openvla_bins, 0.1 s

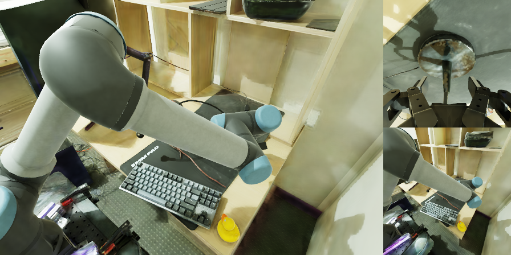R 181 45 837, -13 25 96, -97 15 -17, 62. Camera 668, 0 -76 -65

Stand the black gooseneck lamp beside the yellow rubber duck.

127 129 132 128 128 128 156
